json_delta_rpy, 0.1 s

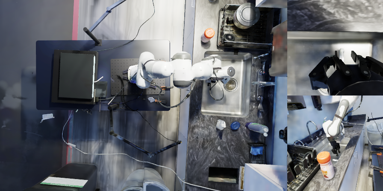R 520 -19 97, -22 3 -98, 7 100 1, 50. Camera 47 -187 2157, -4 1 -100, 100 -3 -4

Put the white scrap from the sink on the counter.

{}
